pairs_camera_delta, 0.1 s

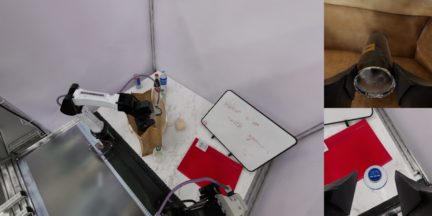R 223 349 505, 84 0 54, 36 75 -56, 63. L -111 109 809, 33 44 84, 40 74 -54, 57. Camera 858, 0 -60 -80

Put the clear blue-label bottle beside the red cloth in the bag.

R: position x=+12 y=+11 z=+27 rotation rx=+0.0 ry=-0.1 rz=-0.3 grip=-1 | L: position x=-15 y=+12 z=+7 rotation rx=-0.1 ry=+0.4 rz=-0.2 grip=-41
